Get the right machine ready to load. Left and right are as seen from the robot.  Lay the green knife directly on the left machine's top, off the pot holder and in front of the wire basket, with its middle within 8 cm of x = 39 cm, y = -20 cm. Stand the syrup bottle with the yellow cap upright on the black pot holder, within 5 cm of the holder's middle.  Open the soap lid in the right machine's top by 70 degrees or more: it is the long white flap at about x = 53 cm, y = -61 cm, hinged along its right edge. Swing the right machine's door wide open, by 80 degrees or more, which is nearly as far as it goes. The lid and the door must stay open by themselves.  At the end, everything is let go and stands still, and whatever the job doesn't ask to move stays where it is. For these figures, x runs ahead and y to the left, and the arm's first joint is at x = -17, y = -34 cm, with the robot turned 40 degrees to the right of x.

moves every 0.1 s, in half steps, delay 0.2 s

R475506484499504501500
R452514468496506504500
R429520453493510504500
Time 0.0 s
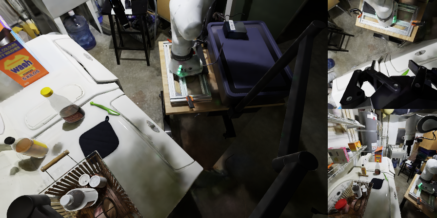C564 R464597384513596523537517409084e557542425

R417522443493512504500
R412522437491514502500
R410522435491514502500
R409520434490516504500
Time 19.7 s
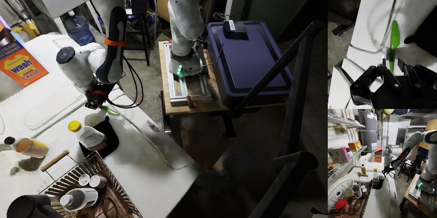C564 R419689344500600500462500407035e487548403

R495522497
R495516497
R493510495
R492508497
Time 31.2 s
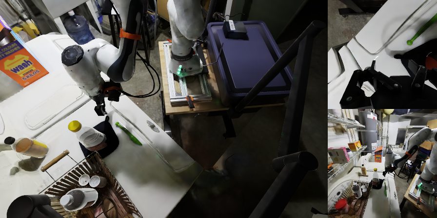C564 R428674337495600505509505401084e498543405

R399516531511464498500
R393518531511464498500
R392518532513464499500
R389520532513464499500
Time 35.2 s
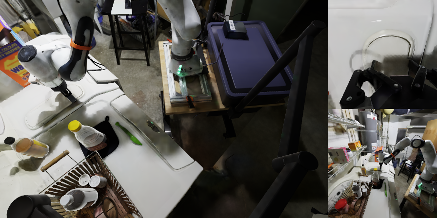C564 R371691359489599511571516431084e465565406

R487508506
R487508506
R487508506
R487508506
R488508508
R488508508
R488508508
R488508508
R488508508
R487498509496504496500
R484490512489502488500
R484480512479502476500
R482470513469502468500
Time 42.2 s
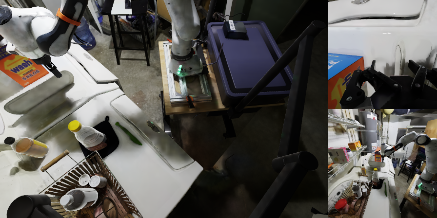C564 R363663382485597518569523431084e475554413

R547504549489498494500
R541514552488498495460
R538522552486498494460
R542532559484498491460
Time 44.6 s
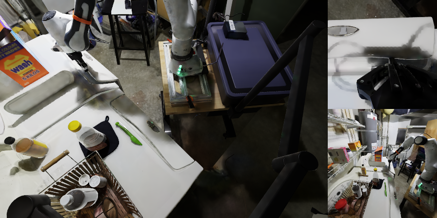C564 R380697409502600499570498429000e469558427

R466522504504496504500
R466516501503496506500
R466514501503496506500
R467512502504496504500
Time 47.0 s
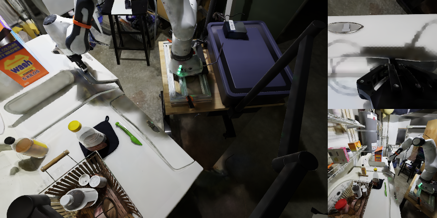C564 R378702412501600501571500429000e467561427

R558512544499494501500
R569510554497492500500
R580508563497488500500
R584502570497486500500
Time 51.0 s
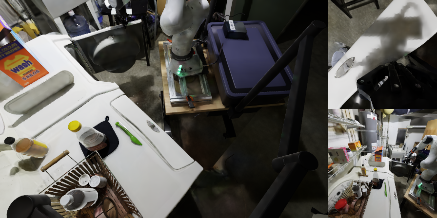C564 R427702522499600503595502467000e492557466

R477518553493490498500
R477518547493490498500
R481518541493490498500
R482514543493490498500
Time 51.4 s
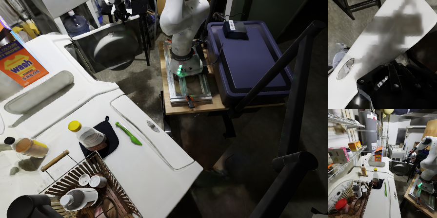C564 R424702531500600503596501471000e491561470

R485514535494492500500
R488514532494494500500
R489516526494494500500
R490514525493492498500
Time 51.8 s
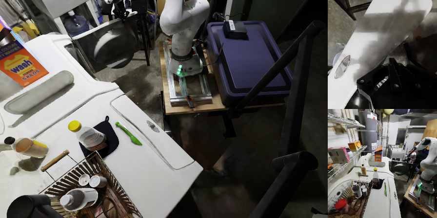C564 R422702535500600503596501472000e490563472

R490514525493492498500
R491514526493492498500
R491514526494494500500
R493514522494494500500
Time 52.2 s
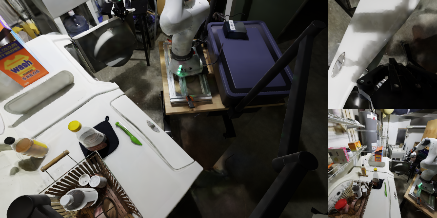C564 R421702538500600503596501473000e489564473

R495514515493494498500
R495514510493494498500
R495514507493494498500
R497514505494494500500
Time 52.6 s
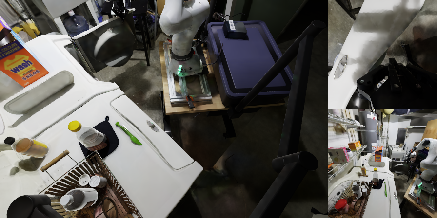C564 R421702539500600503596501474000e489565474

R498514504494494500500
R497512503494496500500
R497508503
R496504501
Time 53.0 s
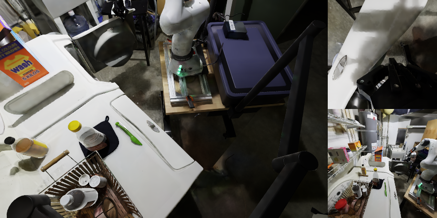C564 R421703540501600502597500476000e489566475

R496500498
R497498497
R499498496
R500498497
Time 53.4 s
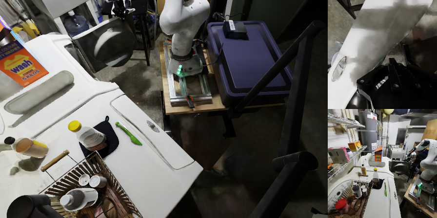C564 R420704540500600500597500476000e489568476

hold
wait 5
R515466478
R528434459
R539402444500500500540
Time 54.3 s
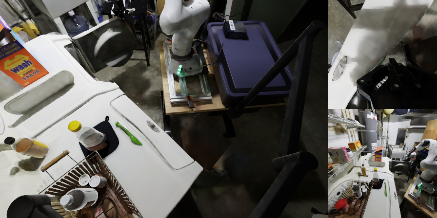C564 R420704540500600500597500476000e490566475

R546378432500500500540
R550366426500500500540
R554366425500498500540
R546404440501498499540
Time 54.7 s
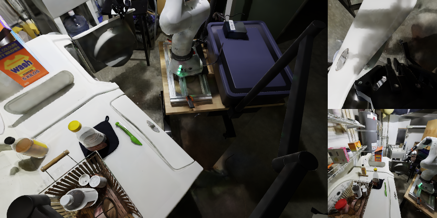C564 R423688533500600499597500475023e495557467

R536444460501498499540
R526478475503500500540
R516498485500500500540
R512504492501500501532
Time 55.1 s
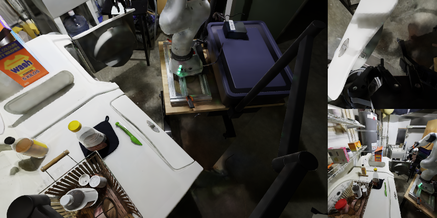C564 R427678528500600500597499476052e499550460

R507502496501500501523
R504498499501500501515
R499496501503500503507
R496494501
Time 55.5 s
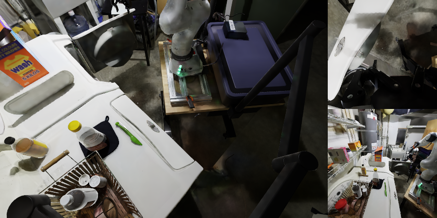C564 R429680527501600499597498475084e500549459

R496496501
hold
hold
hold
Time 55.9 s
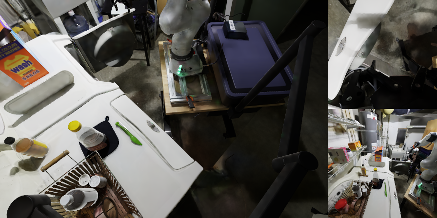C564 R428679527500600500597500476084e500548459

hold
hold
hold
hold
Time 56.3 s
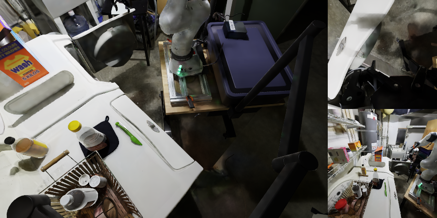C564 R428679527500600500597500476084e500548459

hold
hold
hold
hold
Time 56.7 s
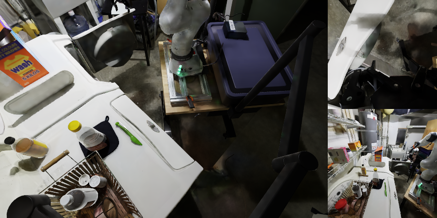C564 R428679527500600500597500476084e500548459

hold
hold
hold
hold
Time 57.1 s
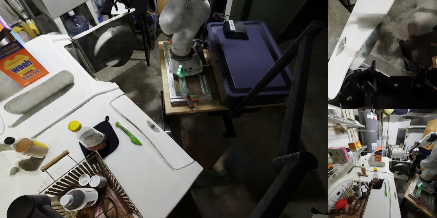C564 R428679527500600500597500476084e500548459

done
